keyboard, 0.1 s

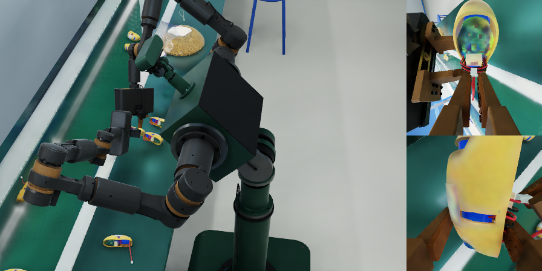R -242 1171 1551, -1 87 -50, -75 -33 -57, 36. L -259 1145 1511, 11 56 82, -11 83 -55, 5. Base. Camera 1331, 0 61 79, 100 0 0

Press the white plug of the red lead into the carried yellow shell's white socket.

R> x7 L> d1 w1 x3
